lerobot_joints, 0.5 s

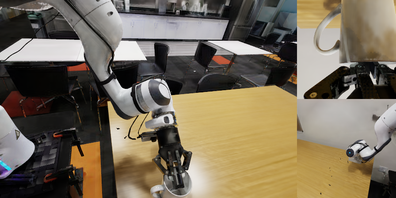R joints -2 31 -15 -115 -72 126 136, 543 -331 122, -8 -84 -53, 100 -10 0, 17. Camera 350 -480 578, 33 74 -58, 94 -34 9
{"j1.pos": -1.5, "j2.pos": 31.2, "j3.pos": -14.7, "j4.pos": -114.8, "j5.pos": -71.7, "j6.pos": 125.6, "j7.pos": 136.2, "grip.pos": 19}

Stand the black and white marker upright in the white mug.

{"j1.pos": -2.7, "j2.pos": 24.9, "j3.pos": -13.2, "j4.pos": -116.9, "j5.pos": -67.0, "j6.pos": 126.3, "j7.pos": 129.9, "grip.pos": 34}
